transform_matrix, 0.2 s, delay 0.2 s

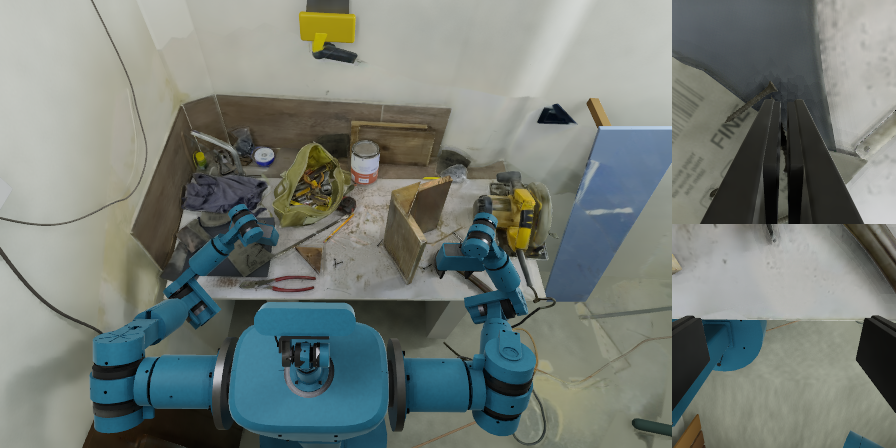R 379 -414 131, -1 2 -100, 1 -100 -2, 72. L 537 211 39, 23 -6 -97, -22 -97 1, 3. Camera -165 -50 1294, 53 0 -85, 1 -100 0
right matrix: 1.000 0.007 -0.012 0.379 0.007 -1.000 0.017 -0.414 -0.012 -0.017 -1.000 0.131; gripper: 0.072
left matrix: 0.947 -0.223 0.231 0.537 -0.215 -0.975 -0.061 0.211 0.239 0.008 -0.971 0.039; gripper: 0.003

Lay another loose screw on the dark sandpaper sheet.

left matrix: 0.951 -0.222 0.214 0.534 -0.218 -0.975 -0.044 0.264 0.218 -0.005 -0.976 0.042; gripper: 0.000
